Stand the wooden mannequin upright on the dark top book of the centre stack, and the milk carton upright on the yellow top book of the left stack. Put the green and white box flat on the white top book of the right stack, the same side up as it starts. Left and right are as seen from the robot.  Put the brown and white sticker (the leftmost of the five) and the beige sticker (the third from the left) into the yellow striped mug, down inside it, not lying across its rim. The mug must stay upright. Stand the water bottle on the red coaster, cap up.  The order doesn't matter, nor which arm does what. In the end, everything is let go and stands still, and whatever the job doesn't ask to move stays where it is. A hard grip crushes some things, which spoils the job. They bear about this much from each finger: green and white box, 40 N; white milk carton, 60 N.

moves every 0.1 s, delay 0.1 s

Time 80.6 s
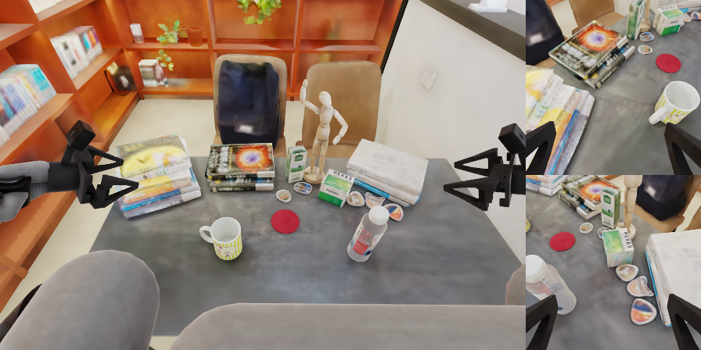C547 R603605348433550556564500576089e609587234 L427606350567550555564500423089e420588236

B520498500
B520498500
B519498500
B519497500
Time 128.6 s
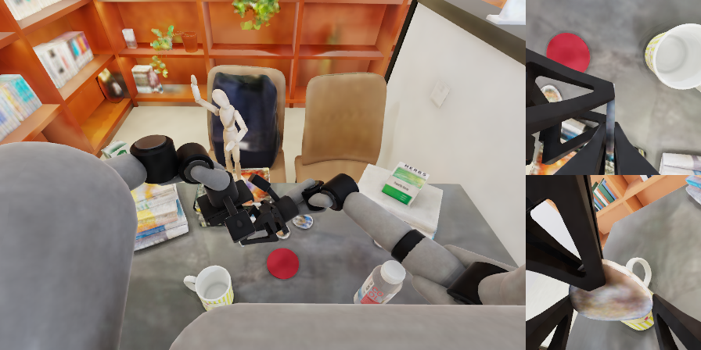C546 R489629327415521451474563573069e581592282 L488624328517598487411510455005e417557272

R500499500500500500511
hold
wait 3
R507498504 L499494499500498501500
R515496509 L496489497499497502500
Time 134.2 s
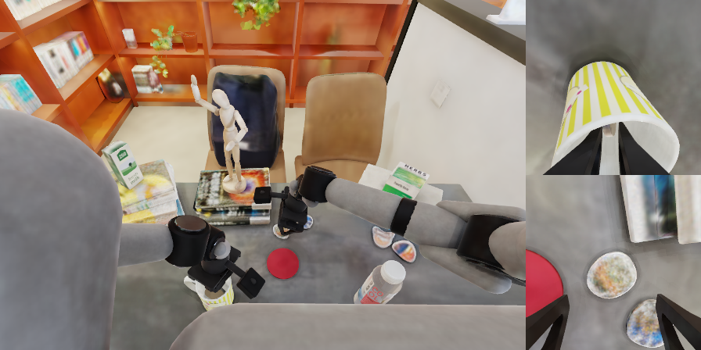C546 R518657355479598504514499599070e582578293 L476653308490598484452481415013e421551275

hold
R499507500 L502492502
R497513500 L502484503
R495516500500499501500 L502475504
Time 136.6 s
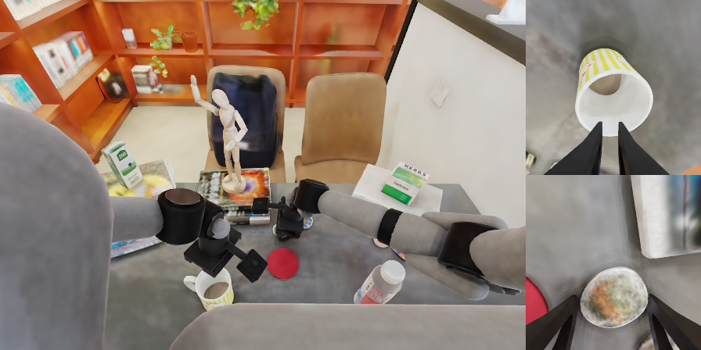C546 R517668354479598503513499599053e577582293 L477638310491598484451482415013e419540274

R498499499500500501492
R498498500500500501492
R499498500500500501495
R496498500501499501495
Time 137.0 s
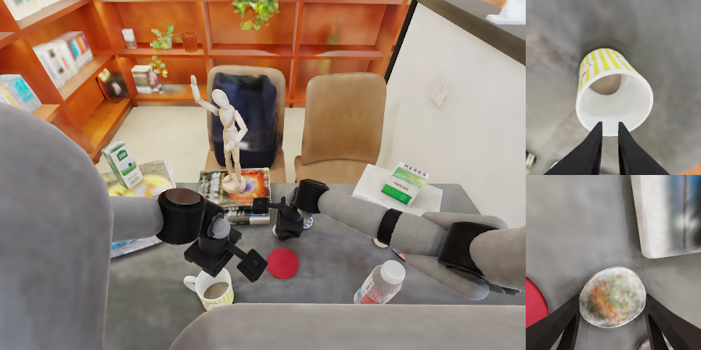C546 R517668354479598503513499599051e577582293 L477638310491598484451482415013e419540274

R494498501501499501506
R495500500
R497502500
R499502500
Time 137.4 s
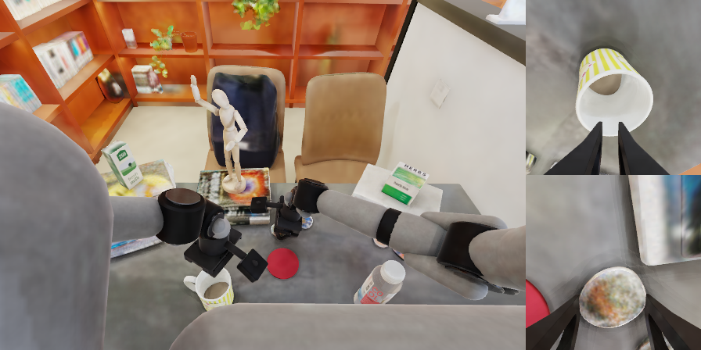C546 R516667355478598504512499599051e577582293 L477638310491598484451482415013e419540274

R501502500
hold
hold
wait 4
R500493500 L499497502501502497519
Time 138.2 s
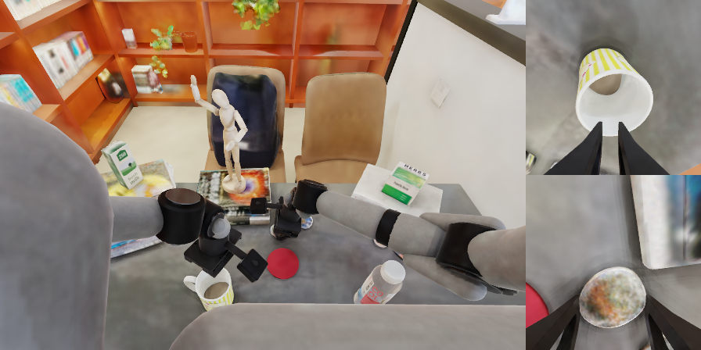C546 R515668355478598504512499599051e577582293 L477638310491598484451482415013e419540274

R500486500 L499495504501503494519
R497474497499499502500 L498490506501506490511
R496469495497499504500 L498487510502507487500
R490471487492500509500 L496485510502509484500
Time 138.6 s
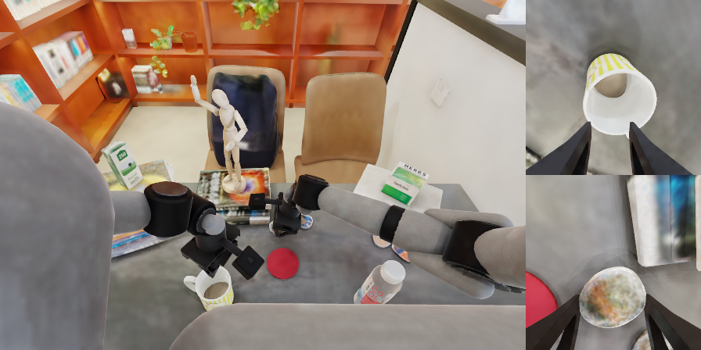C546 R514661354476597504511499599051e579581293 L478635311501599485444488418031e418537271

R484475479488500513500 L494484511502510482500
R480474475487501516500 L494483511502510481500
R478474472486500517500 L494483511502510481500
R478474471485500518500 L495484510502510481500
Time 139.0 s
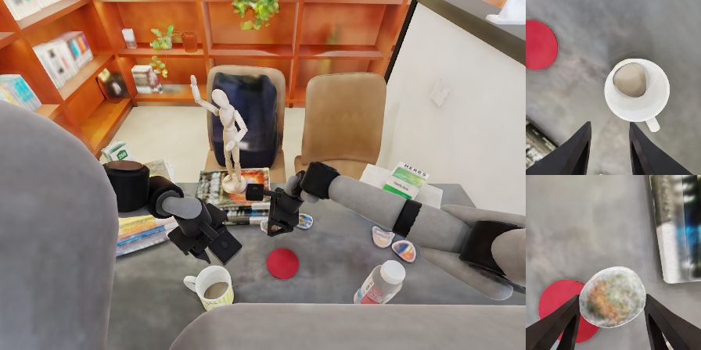C546 R507651346459590490510516598051e583580291 L477628316525596486431508428031e415531266

R478474473485500518500 L496484510502510481500
R478476474485499518500 L498486508501509483500
R477477473485499519500 L498488507501508485500
R477479474485500519500 L501490505501506487500
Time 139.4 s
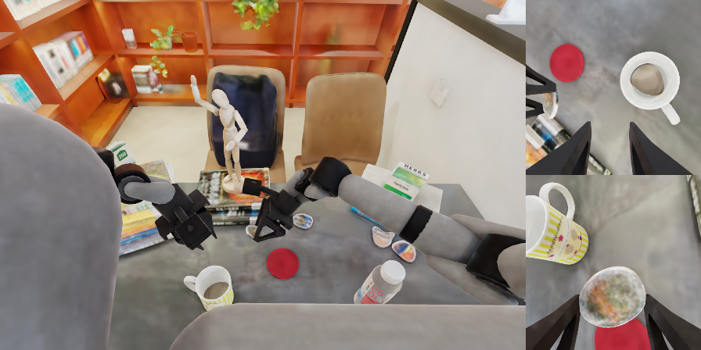C546 R497641336438573473503537593051e585583287 L475622320546587483426527438031e415532266

R478480475485500518500 L501492505501505490500
R478481476486499518500 L502494503501504494500
R477479478487499519500 L502496502501502496500
R480481481488499517500 L502497500500501497500
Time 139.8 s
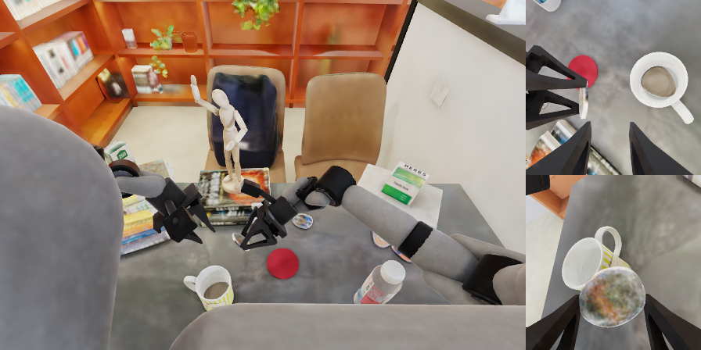C546 R490635327422549460492554584051e584589283 L475620321554582480426536443031e415534268

R483485483489499514500
R488488488491500511500 L501498500
R490489490492500509500 L501498500
R494491494495500506500
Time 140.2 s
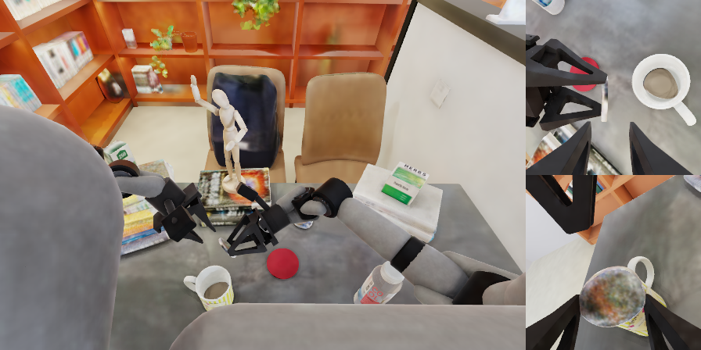C546 R483630321416529455481563576051e582594279 L475619322556581480427537443031e415535268

R496493497497500505500
R498494499499499503500
R499495500
R499495500
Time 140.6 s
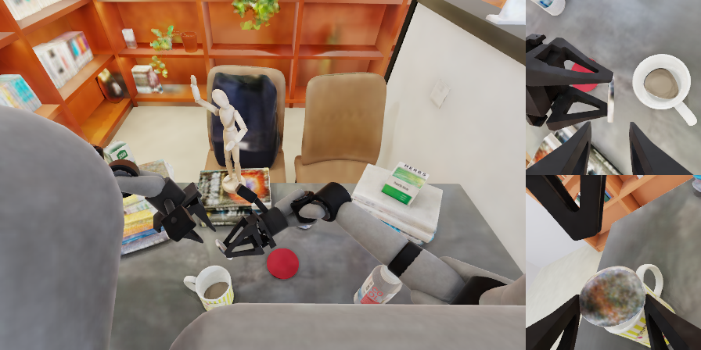C546 R482630319414524454478564574051e581595278 L475619322556580480427537443031e415535268

R500495500
R500495500
R500496500
R500497500
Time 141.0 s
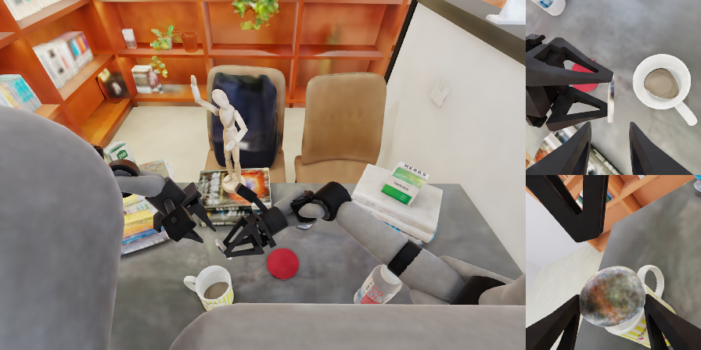C546 R482629319415524454478564573051e581595278 L475619322556580480427537443031e415535268

R500498500
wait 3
L504505499502501499500
L509511497504501498500
L512516495503501499500
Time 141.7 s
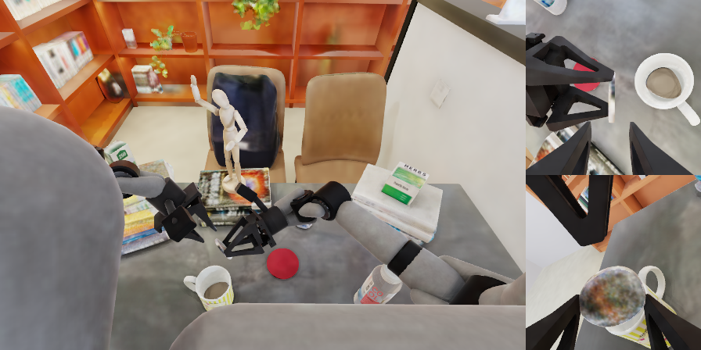C546 R482629319415523453477564573051e581595278 L476621321557580482427540445031e415536269

L512516495502501499500
L509512497
L507509497
L504504499500500501495
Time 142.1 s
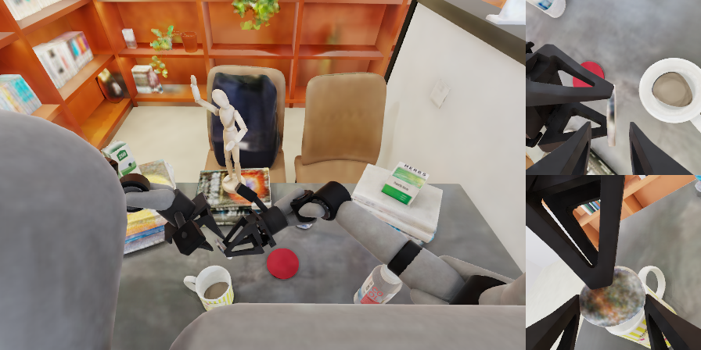C546 R482629319415523453477564573051e581595278 L480625320558580483427542446031e415539269

L502502500500500501495
L500501499500500501492
L500501499500500500492
L499501499500500501492
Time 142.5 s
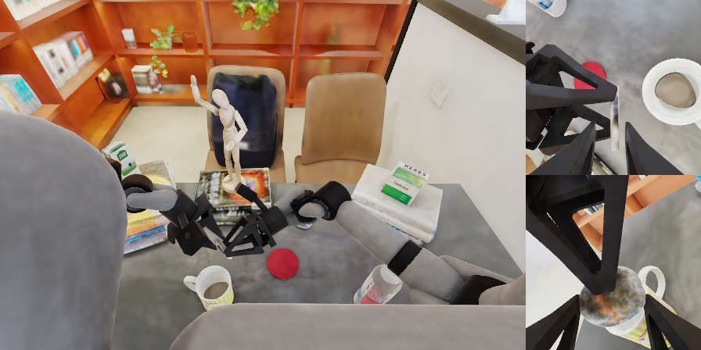C546 R482629319415523453477564573051e581595278 L481625321558579483427542446022e415540269

L499501499500500501492
L499501499500500501493
L500500500500500500494
L500500500500500500495
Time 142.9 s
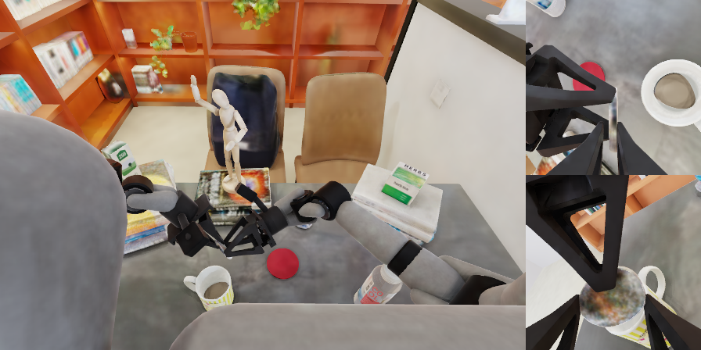C546 R482629319415523453477564573051e581595278 L480626320558580483427542446010e415540269

L500500500500500500495
L500499500500500500495
L500499500500500500495
L500499500500500500495
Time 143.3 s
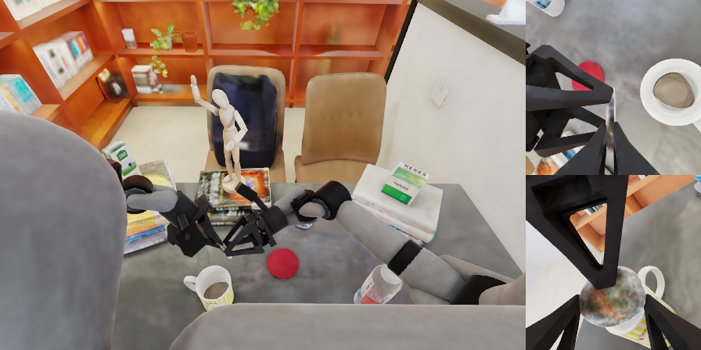C546 R482629320415523453477564573051e581595278 L480626320558580483427542446005e415540269

L500499500500500500506
hold
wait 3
R500499500500500500518
R500499500500501500518
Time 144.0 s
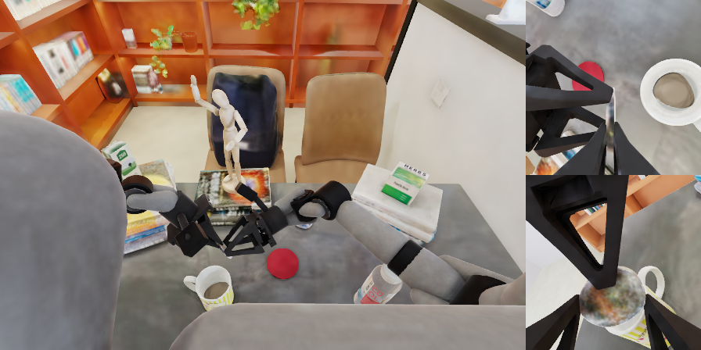C546 R482629320415523453477564573057e581595278 L480626320558580483427542446005e415540269

R500500500499501500511
hold
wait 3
R508498504 L497495500500498501500
R515495508 L493491501499497502500
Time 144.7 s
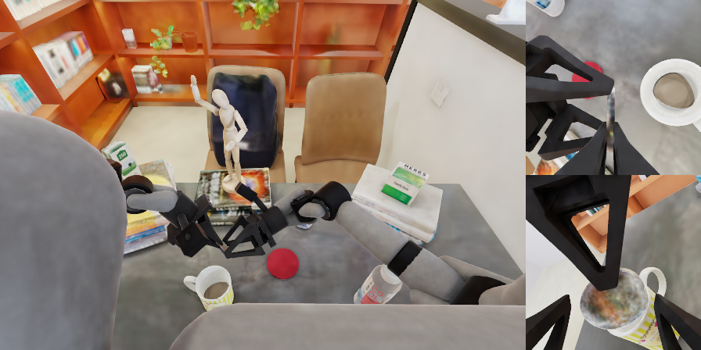C546 R482628319414522454477564573067e581594278 L481626320558580483427542446005e415539269

R530492509502501500516 L493494499498491504500
R540487507504501501516 L494501497498487507500
R552486499506503501509 L498503491497484509500
R558486490507505502500 L497503493497481510500
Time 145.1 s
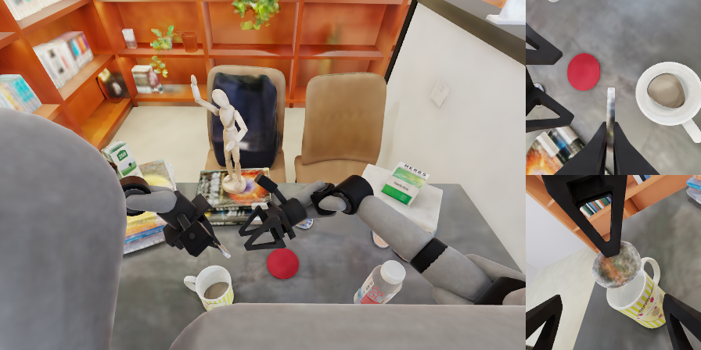C546 R497622323412523458478560577082e592591273 L479626318552585490433533433005e414533265

R561488484506505502500 L497502493497480510500
R560490484506505501500 L496503494497479510500
R559488484507505501500 L497502493497480510500
R559488483507505502500 L497502493497480510500
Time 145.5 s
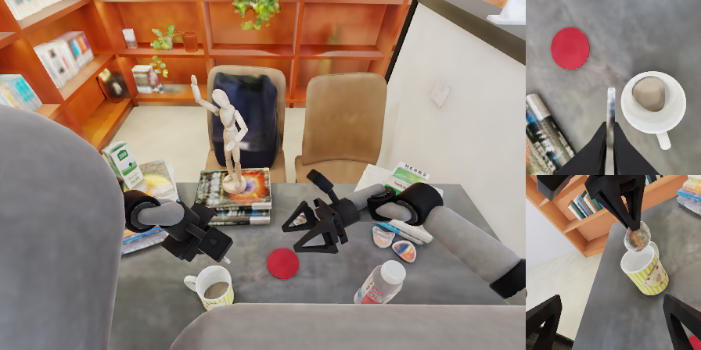C546 R519616319409523466482551584082e608584260 L479627316542591498449522417005e414528261

R559489482506505501500 L498503493497480510500
R557490480505505501500 L499503492496480510500
R556492479506505502500 L499503492496480510500
R556498477505505502500 L501502493497481510500
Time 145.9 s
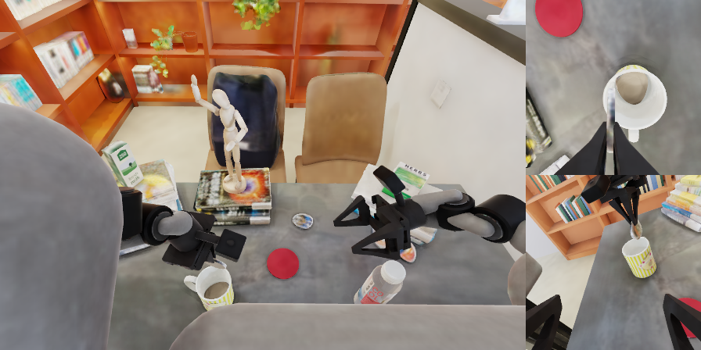C546 R543608316405524479489538592082e621571245 L476629312525597503474510404005e414528260

R556511472507507505500e479530434 L502503492497482509500
R560523475510512508500e470537437 L503503492497482509500e507509520
R549540479511513508500 L503503493497484508500e509509522
R537545485514512506500 L501501499499487508500
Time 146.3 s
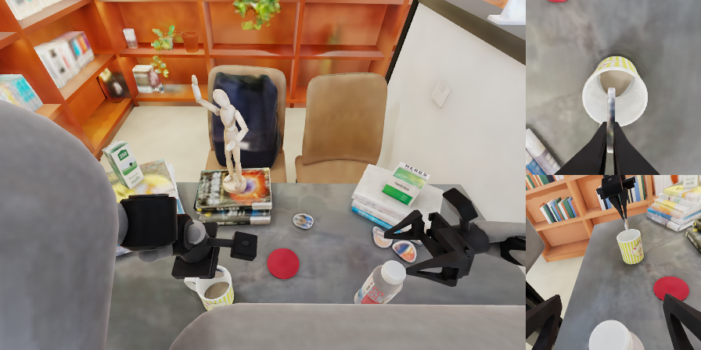C546 R566612308402519493498523597082e615577225 L477631307511599502500502400005e416532265

R527543488513510505500 L499500503500489506500
R521540490512509504500 L501503497498491504500
R515530494510507503500 L503502496499495502500
R512523497508505502500 L503501497500497501500e505498509
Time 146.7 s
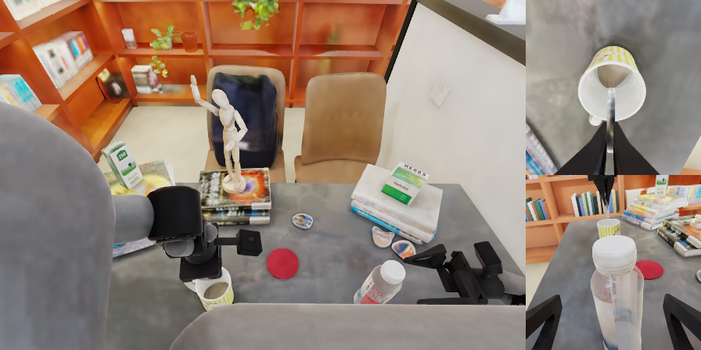C546 R578631303401510512513505599082e609585220 L476631307501600502515502401005e418536271

R507515499505503501500e505499511 Le505493508
R504510499503502501500e511492512 L498499504
R504503500 L499499505
R502500501 L499500503
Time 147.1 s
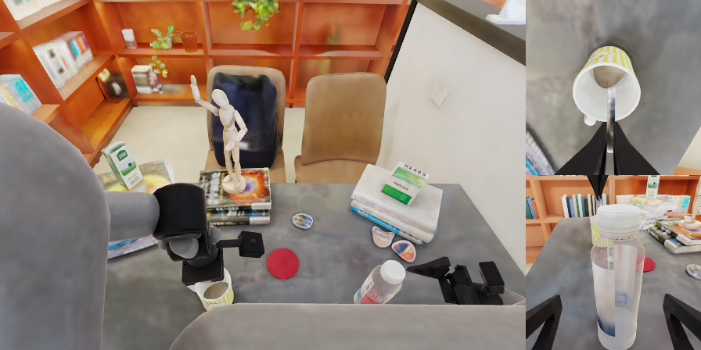C546 R580635302402508516516500599082e608586222 L476631306501600501517501401005e419536272

R500500501 L499501502
hold
hold
hold
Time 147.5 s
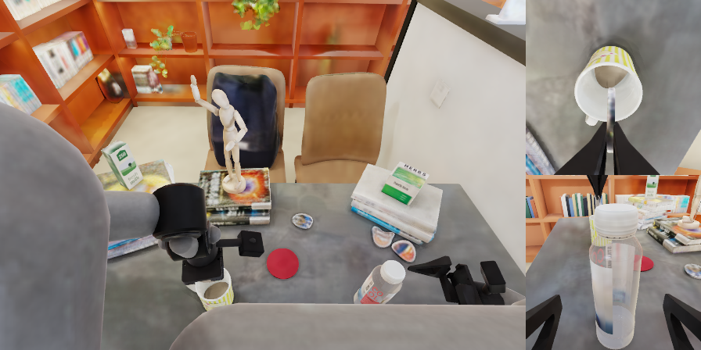C546 R580635302402508516516499599082e609586223 L476631307500600502517502401005e419536272

hold
hold
hold
L500506501499500501500
L500513501
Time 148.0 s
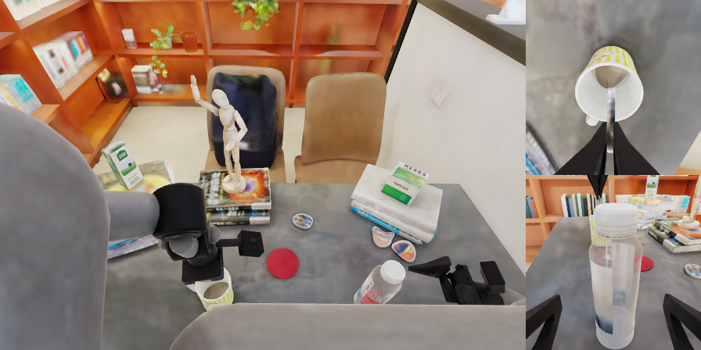C546 R580635302402508516516499599082e609586223 L476632307500600502517502401005e419536272

L501517499
L500517500
L501517500
L501517499e505507507
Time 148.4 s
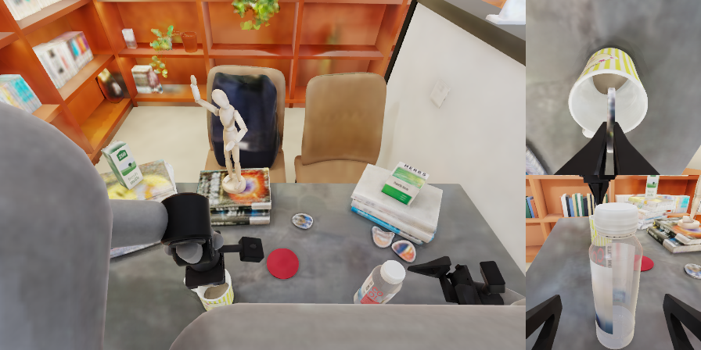C546 R580635302402508516516499599082e609586223 L476638307500600501517501402005e420541274

L501517500e505507507
L501516499
L502517499
L501518498
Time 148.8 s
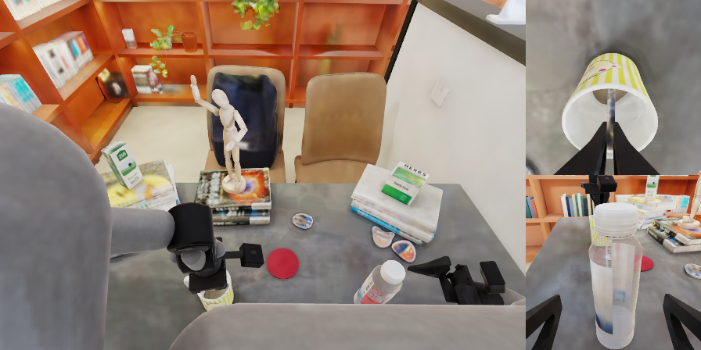C546 R580635302402508516516499599082e609586223 L476646307500600501517501402005e421544276

L501513499
L501509500
L501504501500500500514
L500501501500499500507
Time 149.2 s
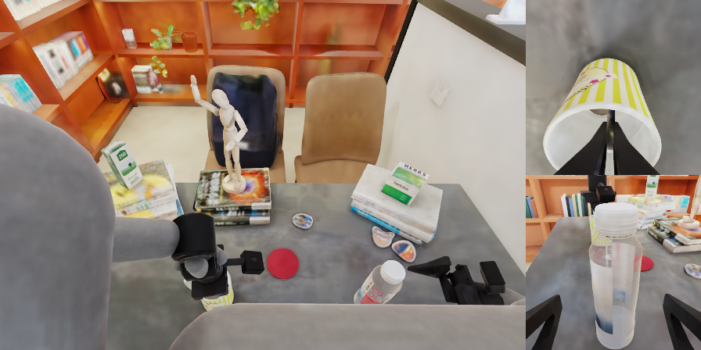C546 R580635302402508516516499599082e609586223 L476651306500600500517500401007e422548277

hold
hold
hold
hold
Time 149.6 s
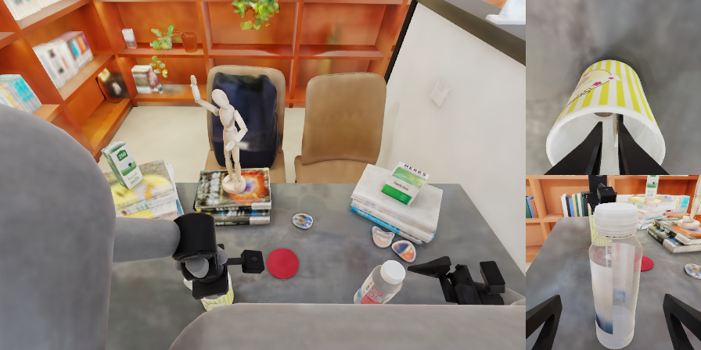C546 R580635302402508516516499599082e609585223 L476651307500600501518501402012e422547277

hold
R492500503 L500492500
R484501505 L500484499
R475501506e507493506 L500475499
R471501506e508492508 L497472499
R472501504 L498473499
